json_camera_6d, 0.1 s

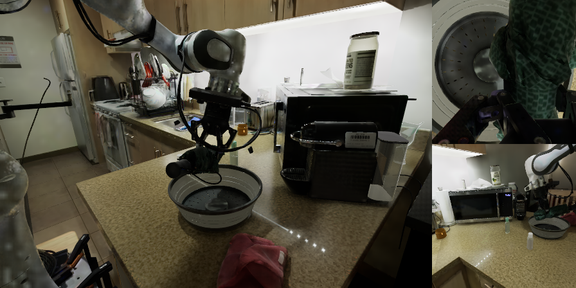R -24 35 645, -22 97 8, -95 -23 21, 48. Camera 400, -4 -94 -33
{"arm": {"position": [-0.024, 0.035, 0.645], "rotation": [-0.223, 0.032, -0.974, -0.950, -0.231, 0.210], "gripper": 0.048}}

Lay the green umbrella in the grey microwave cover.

{"arm": {"position": [-0.001, 0.065, 0.647], "rotation": [-0.223, -0.013, -0.975, -0.949, -0.228, 0.220], "gripper": 0.009}}
